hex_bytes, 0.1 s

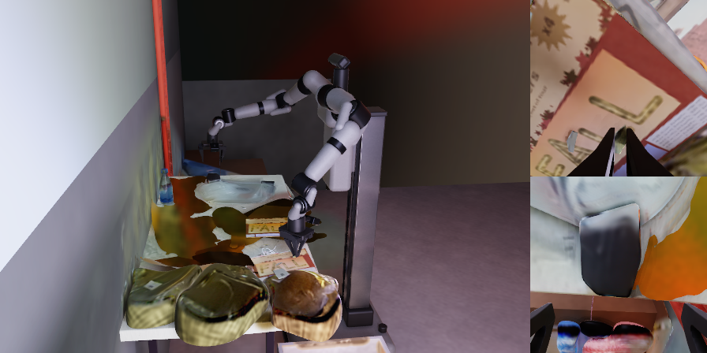R -263 716 2208, -5 100 -1, -98 -5 -21, 89. L 103 771 1369, 1 100 -2, 76 -2 -65, 8. Camera 840, 0 34 94, 100 0 0

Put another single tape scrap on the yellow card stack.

8008008008008008000007ED81D831800800800F8B
